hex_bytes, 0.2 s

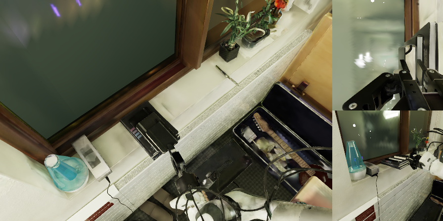R 15 864 289, -38 -1 92, 0 100 1, 18. Camera 944, 0 89 46, 100 0 0

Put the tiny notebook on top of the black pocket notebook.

8008008008007F97F6A05
